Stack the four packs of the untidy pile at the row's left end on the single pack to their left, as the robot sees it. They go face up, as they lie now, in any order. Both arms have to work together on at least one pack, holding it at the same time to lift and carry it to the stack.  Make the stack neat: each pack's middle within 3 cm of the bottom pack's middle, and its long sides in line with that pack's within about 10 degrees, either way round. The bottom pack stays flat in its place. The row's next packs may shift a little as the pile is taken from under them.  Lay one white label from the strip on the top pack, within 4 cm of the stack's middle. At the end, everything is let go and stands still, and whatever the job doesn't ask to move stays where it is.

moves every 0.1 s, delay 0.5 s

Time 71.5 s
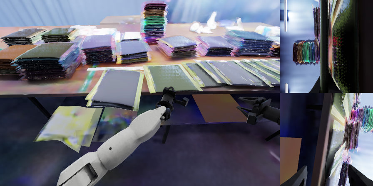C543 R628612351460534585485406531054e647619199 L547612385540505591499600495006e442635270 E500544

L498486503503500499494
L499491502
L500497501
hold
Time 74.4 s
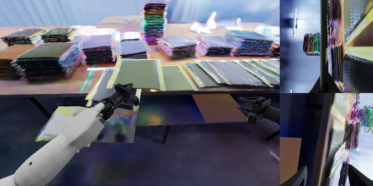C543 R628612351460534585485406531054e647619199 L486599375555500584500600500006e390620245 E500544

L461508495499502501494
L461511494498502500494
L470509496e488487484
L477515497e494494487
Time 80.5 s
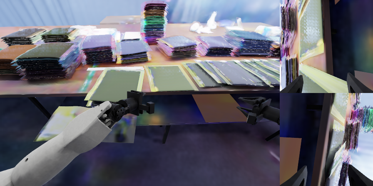C543 R628612351460534585485406531054e647619199 L509606353556544570496586449058e395619255 E500544

L525516513500497501507
L528516518501496501505
L525512509
L525513507499499501507
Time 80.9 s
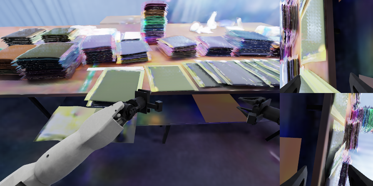C543 R628612351460534585485406531054e647619199 L518611358554543572497587451064e404624260 E500544

L526515512500498502507
L529517518501496502500
L525511509
L526513507499499500507e529509503
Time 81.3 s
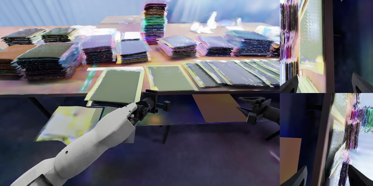C543 R628612351460534585485406531054e647619199 L527615364550541576499588453071e414627264 E500544

L527515511500498501507e533509503
L529521517500497501500
L524514508
L522515509498499501505
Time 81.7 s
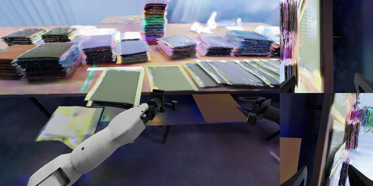C543 R628612351460534585485406531054e647619199 L536620370547540579500589455077e424630268 E500544

L520515518499498501505
L517513521
L517510522499499501500e528500506
L513510528e527498508
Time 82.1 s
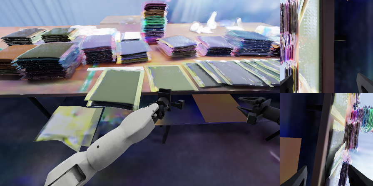C543 R628612351460534585485406531054e647619199 L546624375544538581501590457083e435632270 E500544

L509509521
L504510519
L501508520
L497508521
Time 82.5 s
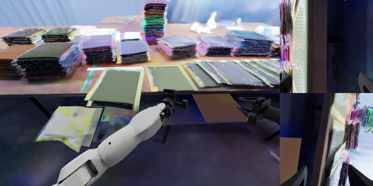C543 R628612351460534585485406531054e647619199 L551629382542538582501591458088e444633273 E500544

L499509513
L502513506
L503516500
L502517497
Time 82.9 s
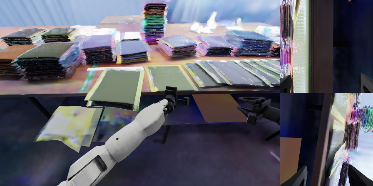C543 R628612351460534585485406531054e647619199 L553631391542538583501591458088e451632275 E500544

L501516495
L501512496
L501513495
L501514495
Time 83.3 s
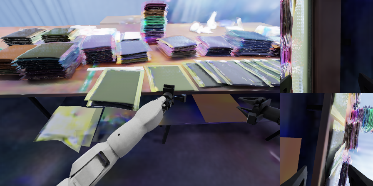C543 R628612351460534585485406531054e647619199 L553633396541537583501591459088e452631277 E500544

L502515494
L502517494
L501515494
L501515494497501501500
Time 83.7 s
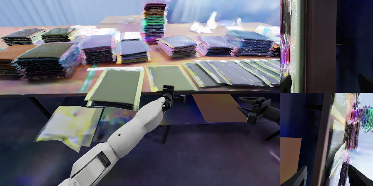C543 R628612351460534585485406531054e647619199 L552634397541536584502591460088e453632276 E500544

L501515494497501502500
L501515494496500502500
L501514494496500502500
L501514493496501501500
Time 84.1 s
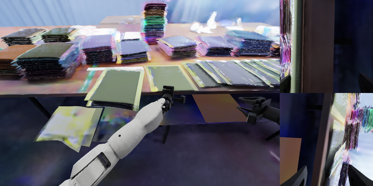C543 R628612351460534585485406531054e647619199 L552635397541534585503592461088e453632276 E500544

L501513494496501501500
L501512494496501501500
L502511494496501501500
L501511495497501501500
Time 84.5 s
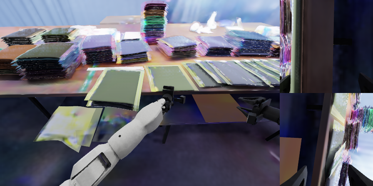C543 R628612351460534585485406531054e647619199 L552635397541534585502592462088e453632275 E500544

L501511487497501501500
L502511479497501501500
L503510474497501501500
L499510476
L496510477
L496510477
L496508479
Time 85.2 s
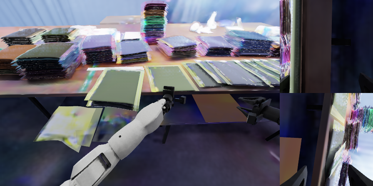C543 R628612351460534585485406531054e647619199 L554635394542535584502592461089e453633274 E500544

L497507482
L497503491504500501484
L497498499511500500484
L496496503516500501473
